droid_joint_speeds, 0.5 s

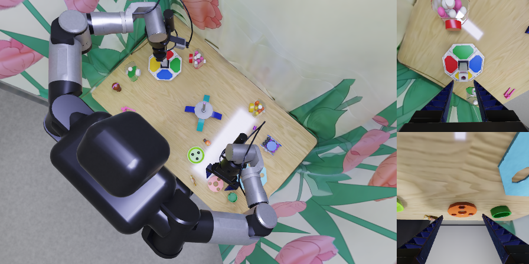R joints -45 -57 67 -96 -81 90 -51, 155 -277 26, -49 -7 -87, 15 -99 0, 98. L joints -68 66 -69 -83 85 75 104, 412 306 120, 1 -1 -100, -76 -65 0, 51. Camera 157 -153 1235, 9 8 -99, 68 -73 0

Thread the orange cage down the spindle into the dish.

[0.03, 0.02, 0.02, 0.03, 0.03, -0.04, -0.01, 0.04, 0.00, 0.00, 0.00, 0.00, 0.00, 0.00, 0.00, 0.49]
